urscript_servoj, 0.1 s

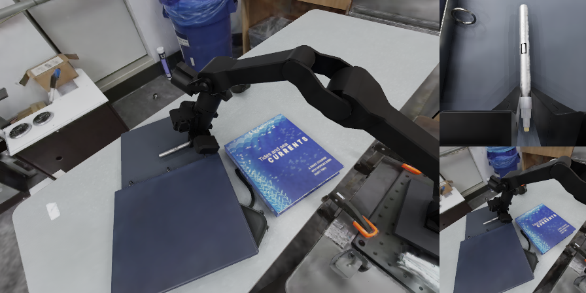R joints 5 153 131 -48 -23 -49, 578 116 35, 30 42 -86, 85 -53 3, 7. Camera 228 323 516, 45 -40 -80, -79 -60 -14
servoj([0.0829, 2.6669, 2.2926, -0.8290, -0.4035, -0.8626])
rq_move(233)

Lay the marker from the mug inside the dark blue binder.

servoj([0.0844, 2.6826, 2.3086, -0.8311, -0.4087, -0.8584])
rq_move(252)
